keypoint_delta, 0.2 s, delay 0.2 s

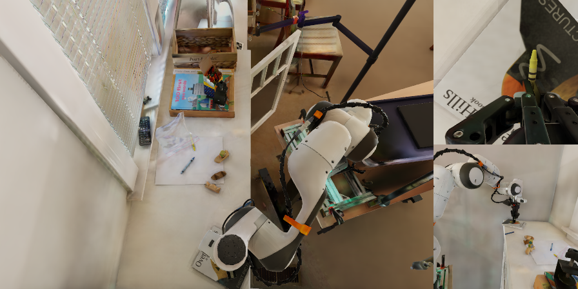R 31 1048 88, 0 100 2, 24 2 -97, 7. Camera 1080, 0 89 46, 100 0 0

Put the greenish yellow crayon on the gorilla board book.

R498504498500501490498500503
